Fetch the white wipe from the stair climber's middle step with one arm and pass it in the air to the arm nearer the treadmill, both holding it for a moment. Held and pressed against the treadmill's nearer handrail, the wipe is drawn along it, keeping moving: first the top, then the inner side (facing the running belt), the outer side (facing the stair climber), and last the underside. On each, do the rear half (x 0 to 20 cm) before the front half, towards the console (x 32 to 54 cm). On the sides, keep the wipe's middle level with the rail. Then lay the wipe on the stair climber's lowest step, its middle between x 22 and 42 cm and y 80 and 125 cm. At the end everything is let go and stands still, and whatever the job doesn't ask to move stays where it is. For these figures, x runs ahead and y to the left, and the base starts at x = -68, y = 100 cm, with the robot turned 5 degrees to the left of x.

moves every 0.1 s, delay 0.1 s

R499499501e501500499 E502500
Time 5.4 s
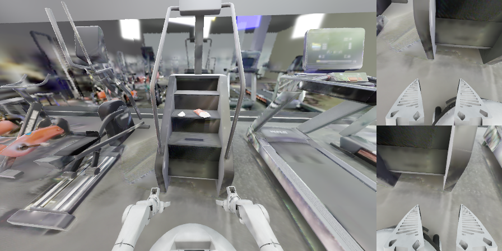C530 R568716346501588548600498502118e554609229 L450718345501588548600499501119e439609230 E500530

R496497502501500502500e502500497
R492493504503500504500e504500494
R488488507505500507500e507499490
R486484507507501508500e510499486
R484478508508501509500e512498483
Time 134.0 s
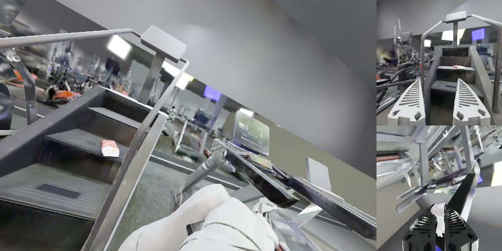C506 R639560371559479578423457547026e510598313 L388606259457501590590500543109e501589145 E441520

hold
hold
hold
hold
hold
hold
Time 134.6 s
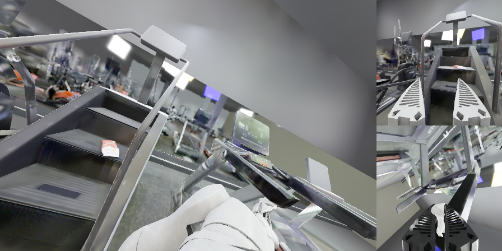C506 R639560371559480578423458548026e510598313 L388606259457501590590500543109e501589145 E441520

R500498501
R500497501
R500497500
R500497500
R500497500e500502495
R500496500e501502495
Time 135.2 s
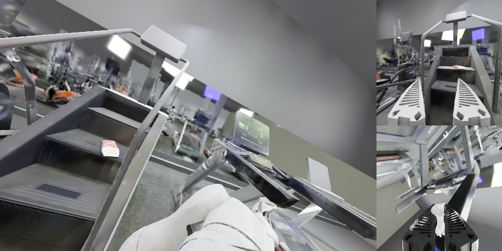C506 R639559372559480578423458548026e511599313 L388606259457501590590500543109e501589145 E441520

R499495501
R499494501
R499494501
R499493501
R499493501
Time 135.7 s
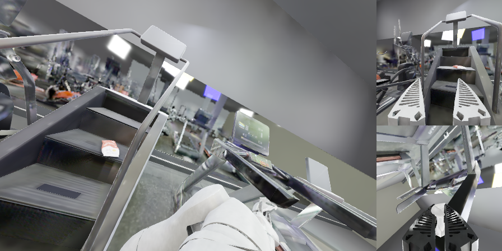C506 R639559372559481578423458548026e511599312 L388606259457501590590500543109e501589145 E441520

R500500500500500500490
hold
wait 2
R499497504500499500490
R498496508500498500490
R497496512500496500490
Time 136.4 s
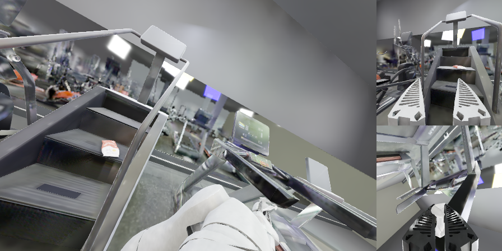C506 R639559373559481579423458548026e512600311 L388606259457501590590500543109e501589145 E441520

R496497515501495500490
R495497516501495499490
R494497516501495499490
R496498515500495500490
R497499515500495500490
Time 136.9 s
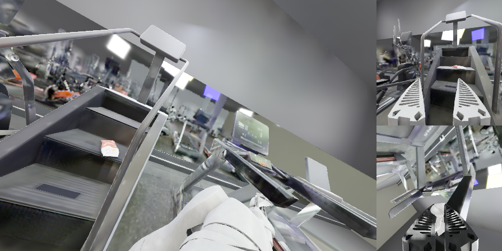C506 R637558380553481583420458542026e516601311 L388606259457501590590500543109e501589145 E441520

R497499512500496500490e509505494
R497500513500496500490e508504493
R496501515500496500490
R495500516500495500490
R496500515500496500490
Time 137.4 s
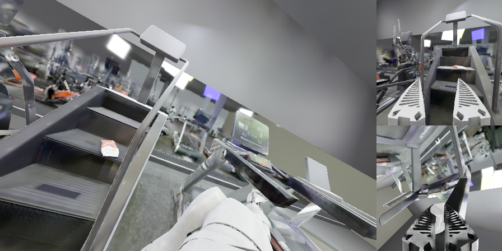C506 R636558387547481586417459537026e521603309 L388606259457501590590500543109e501589145 E441520

R496500515500496500490
R497500515500495500490
R499501511500496500490
R497500512500496500490
R495500514500496500490
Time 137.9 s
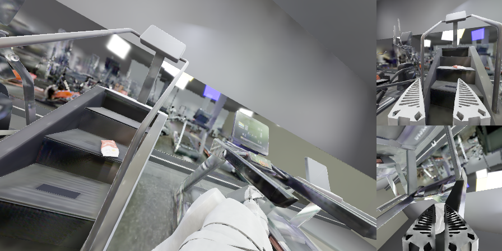C506 R635558393541481589414459531026e526604309 L388606259457501590590500543109e501589145 E441520

R496500515500495500490e512504495
R496501515500495500490e514504494
R497501515500495500490
R497499515500496500490
R497498512500497500490
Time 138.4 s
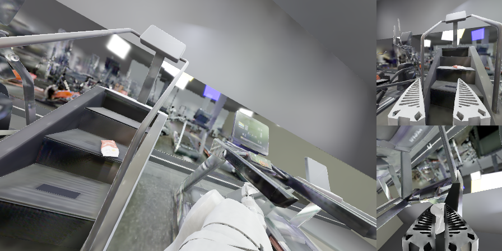C506 R633559401534481592412459524026e531605308 L388606259457501590590500543109e501589145 E441520

R497499512500497500490
R497501514500497500490
R497501515500497500490
R498500515500497500490e510501498
R498500514500497500490e511502497
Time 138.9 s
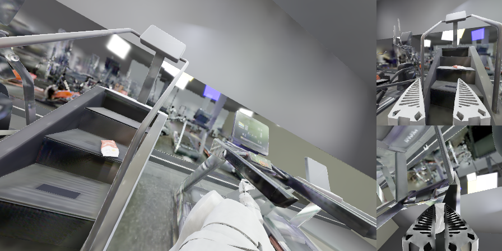C506 R631559407529481594411459520026e534605309 L388606259457501590590500543109e501589145 E441520

R498500512500497500490
R498499512
R498498508
R499499507500498500490
R499500508e508501499
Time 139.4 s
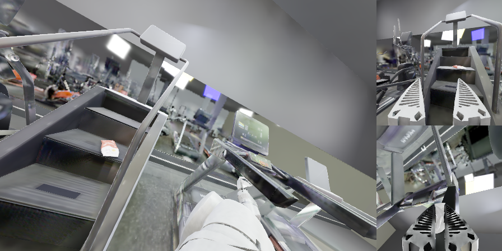C506 R630558413526481595410459516026e537606309 L388606259457501590590500543109e501589145 E441520

R498500509500498500490
R498499508
R498499507500498500490
R498499506
R498500506
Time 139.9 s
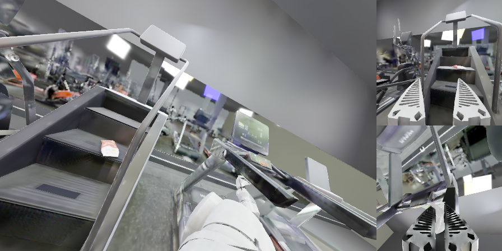C506 R629559416524482595410460514026e540606309 L388606259457501590590500543109e501589145 E441520

R498500506501498501490
R499500505
R499499505
R498498505
R498499504
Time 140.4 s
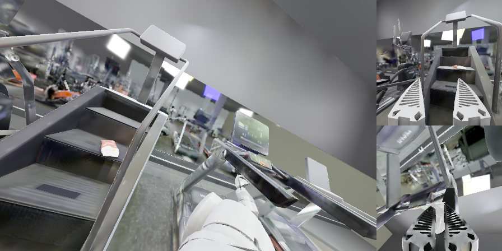C506 R629559419522481596410459513026e541606310 L388606259457501590590500543109e501589145 E441520

R499499504500499500490e505501498
R500500503e506501497
R499499503
R499499503
R499500503
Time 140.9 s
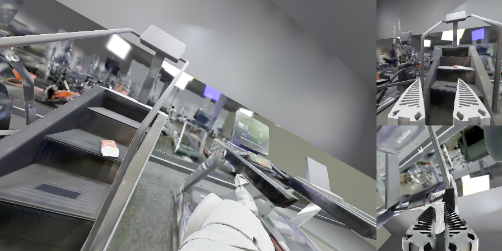C506 R628559420521481596410459512026e542606309 L388606259457501590590500543109e501589145 E441520

R499499504500499500490
R499499504
R499499503
R499500503
R499500504500499500490
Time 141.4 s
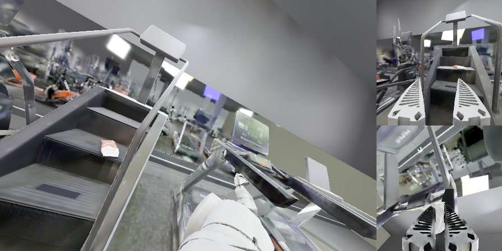C506 R628559421520481596409459511026e542606310 L388606259457501590590500543109e501589145 E441520

R499500503
hold
hold
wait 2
R498499507500498500490
R496499512501497500490
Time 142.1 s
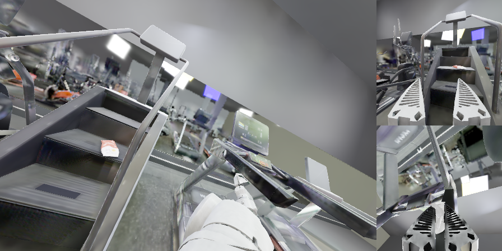C506 R628559422519481596409459510026e543605310 L388606259457501590590500543109e501589145 E441520

R496499514501497500490
R497500514500497500490
R498500514500497500490
R497499515500497500490
R497499515501497500490
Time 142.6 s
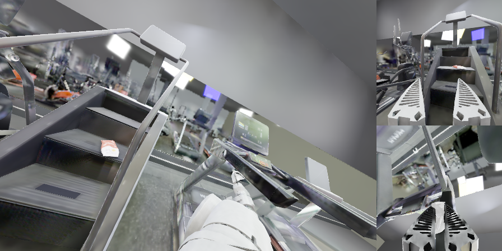C506 R626559429514481597409459505026e547604312 L388606259457501590590500543109e501589145 E441520

R499499509
R499500509500498500490
R498500512500497500490
R497500514
R498500514500498500490
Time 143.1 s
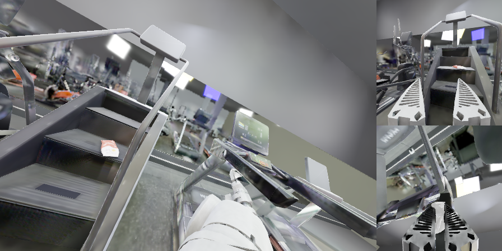C506 R624558436510480597409458500026e550603315 L388606259457501590590500543109e501589145 E441520

R498500515499497500490
R498500515499497500490
R497500515500497499490
R498500509
R500500509500499500490
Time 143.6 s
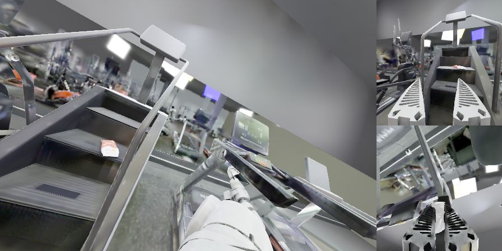C506 R623559443505480598409459496026e553601318 L388606259457501590590500543109e501589145 E441520

R498500512500498500490
R498499514
R498500514500498500490
R498500515500498500490e510496504
R498500515500498500490e511495503
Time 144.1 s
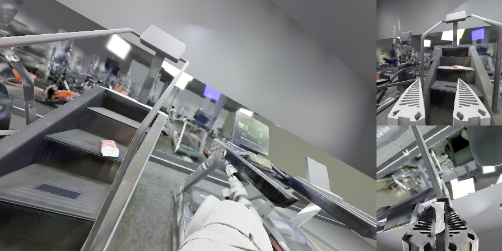C506 R621559449502480598409458493026e556599321 L388606259457501590590500543109e501589145 E441520

R498499514500498500490
R499499509
R499498509500498500490
R498499512
R497498515500498500490
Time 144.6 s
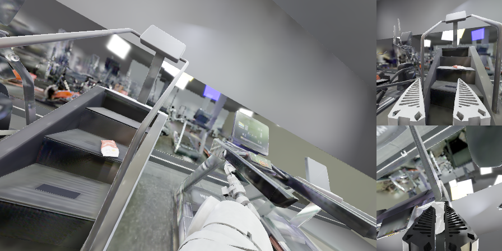C506 R620559455498480598410459490026e559597323 L388606259457501590590500543109e501589145 E441520

R497498515
R498499514500498499490
R498499514
R498500515500498500490
R499499510
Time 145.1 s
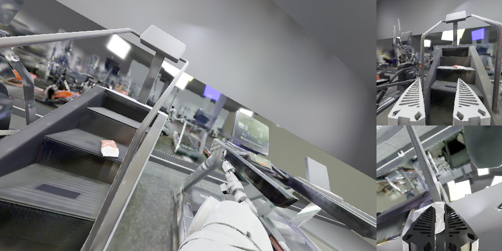C506 R619559462495480598410459487026e562594326 L388606259457501590590500543109e501589145 E441520

R499499508
R498499508500499499490
R500499502
R502499494500501500490
R504500488
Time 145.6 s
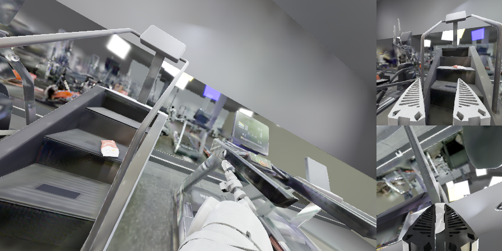C506 R618559465493480598410459485026e563592328 L388606259457501590590500543109e501589145 E441520

R506501485500502501490
R506501484500503501490
R505500484
R504500485501502501490
R504500487501502501490
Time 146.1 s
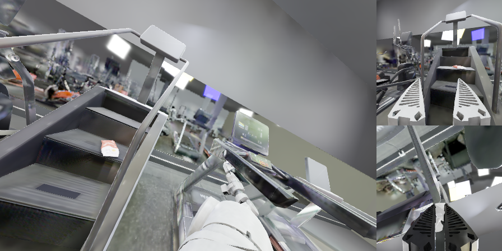C506 R619559459496481598409460488026e561595325 L388606259457501590590500543109e501589145 E441520

R504500488
R504499489500502501490
R503500490
R503500491500502501490
R504500491
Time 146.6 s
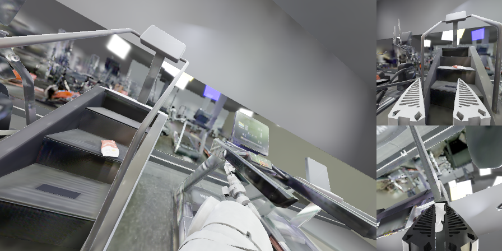C506 R620559454498481598409460490026e559598322 L388606259457501590590500543109e501589145 E441520

R503499492
R503500493501502501490
R503500493
R503500493
R503499494
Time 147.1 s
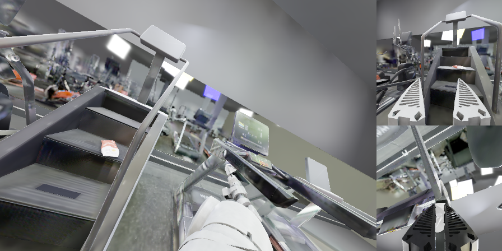C506 R621559451500480598409460492026e558599320 L388606259457501590590500543109e501589145 E441520

R503499495
R503499495
R502500495500501501490
R502500495
R502500496
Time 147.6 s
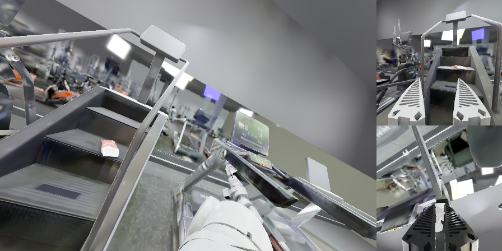C506 R621559449500480598409460492026e558599319 L388606259457501590590500543109e501589145 E441520

R503499496
R503499496
R502500496
R502500495500502501490
R502500495
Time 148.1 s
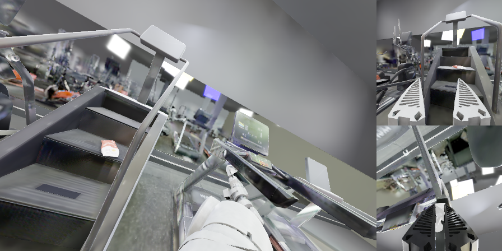C506 R621559448501480598409460493026e557600319 L388606259457501590590500543109e501589145 E441520

R502500496
R503500496
R503500496
R502499497
R502499498
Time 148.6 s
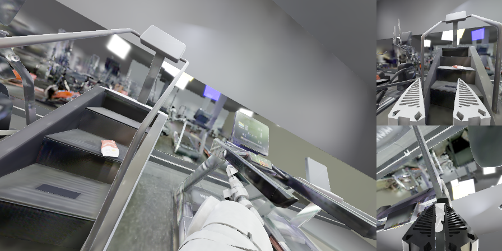C506 R622559446502481598409460494026e556600318 L388606259457501590590500543109e501589145 E441520

R502500498
R502500498
R502500498
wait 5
R500500499
R501500498
R501500498
R500500497500501500490
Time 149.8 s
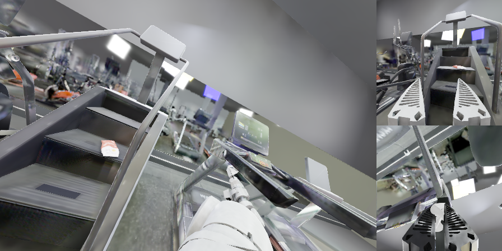C506 R622559445503480598409459494026e556600318 L388606259457501590590500543109e501589145 E441520

R500500497
R500500497
R501500498
R500500498
R500500497500501500490
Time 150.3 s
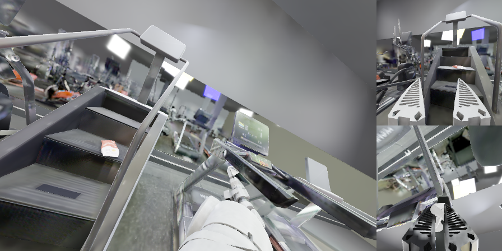C506 R623559444504480598409459495026e555601317 L388606259457501590590500543109e501589145 E441520

R500500497
R500500497
R501500497
R500500498
R500500498500501500490
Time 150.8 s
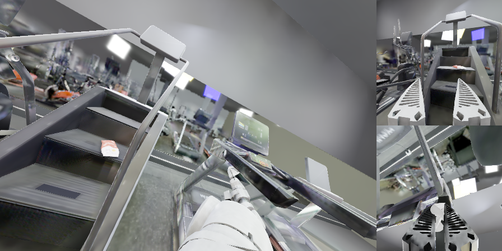C506 R623559443505480598409458496026e555601317 L388606259457501590590500543109e501589145 E441520

R500500497
R500500497
R500500497
R500500498
R500500498501501500490
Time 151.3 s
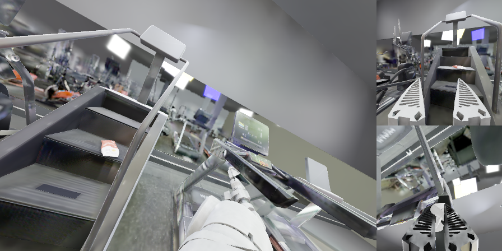C506 R623559441506480598409458497026e554602316 L388606259457501590590500543109e501589145 E441520

R500500497
R500500497
R501499497
R500499497
R500500497
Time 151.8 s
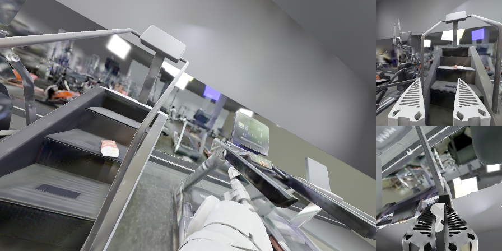C506 R624559440507480598409458498026e553602316 L388606259457501590590500543109e501589145 E441520

R500500498500501499490
R500500498
R500500498
R500500498
R501500497
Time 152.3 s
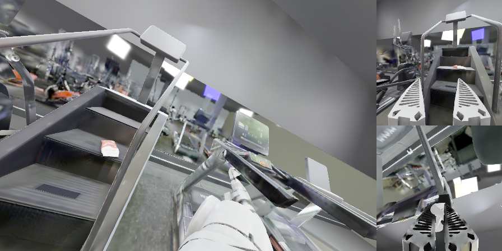C506 R624558439507479598409459498026e552603315 L388606259457501590590500543109e501589145 E441520

R501500497500501500490
R501500497
R500500497
R500500497
R500500498
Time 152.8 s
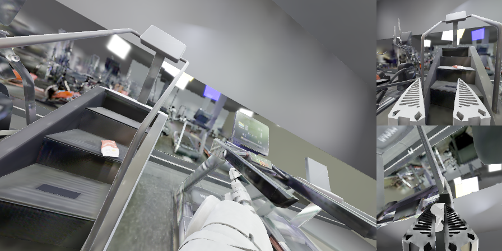C506 R624558437508480598409459499026e552603314 L388606259457501590590500543109e501589145 E441520

R500500498500501500490
R500500497
R500500497
R501500497
R500500498
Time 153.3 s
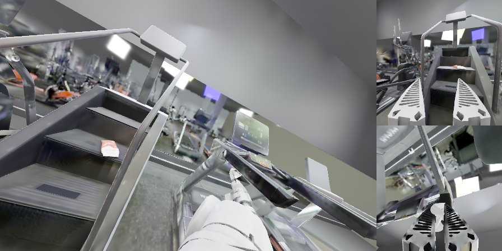C506 R625558436509480597409459500026e551603314 L388606259457501590590500543109e501589145 E441520

R500499498
R499498499
R499497499
R499496500
R500496500
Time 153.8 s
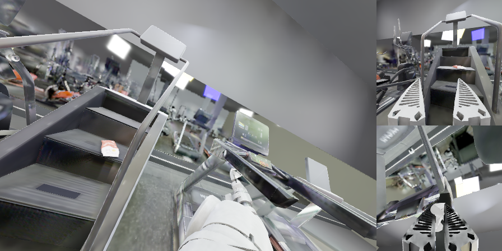C506 R625558436509480597409458500026e551603314 L388606259457501590590500543109e501589145 E441520

R500496500
R500495499
R500494499
R500494499
R500493499
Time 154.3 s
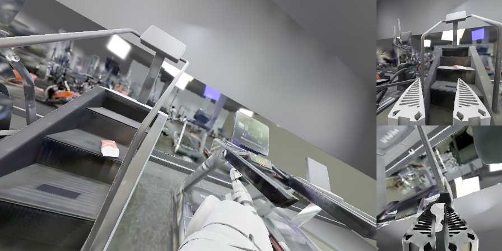C506 R624558435509480598409458500026e551603314 L388606259457501590590500543109e501589145 E441520

R500493499
R500492499
R500500500500500500490
hold
hold
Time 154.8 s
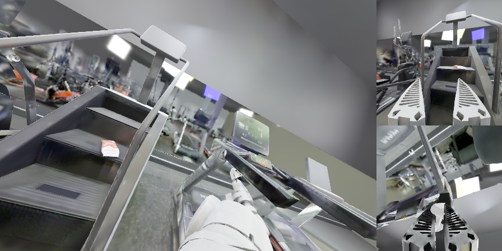C506 R625557435509481598409458500026e551603314 L388606259457501590590500543109e501589145 E441520

hold
R501497496
R502496492500501500490
R503496488500503500490
R503497486500503500490
R503497485501503500490
R503498485501503499490
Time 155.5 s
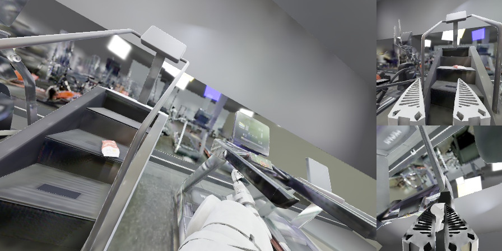C506 R626557431513481597410457503026e550604312 L388606259457501590590500543109e501589145 E441520

R503498484501503500490
R503497484500503500490
R502498487
R502498487500503500490
R503498485501503500490
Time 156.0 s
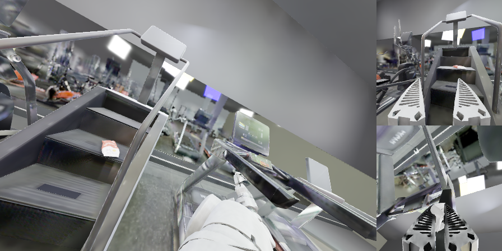C506 R627557423517481597410457508026e547605310 L388606259457501590590500543109e501589145 E441520

R503497485501503500490
R503497485500503499490
R502497485500503499490
R502498485501503500490
R502498486
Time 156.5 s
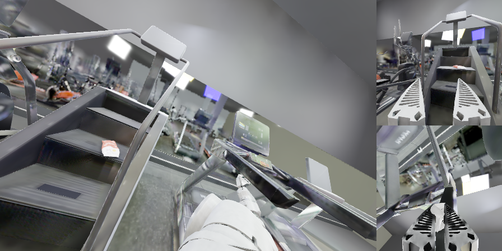C506 R629557416522481596410458512026e543606307 L388606259457501590590500543109e501589145 E441520

R503497486501503500490
R503497486500503500490
R502497485500503500490
R503497485500503499490
R503497485501504499490
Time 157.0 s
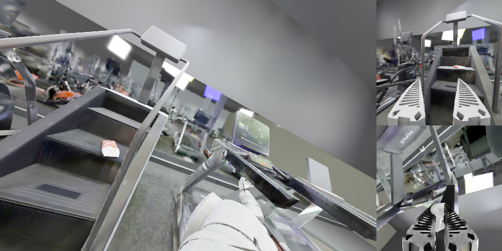C506 R630557409526481595411457516025e540607305 L388606259457501590590500543109e501589145 E441520

R503497485501504500490e489499501
R503497486501503500490
R503497486500503499490
R504498485500504499490
R504498484500505499490
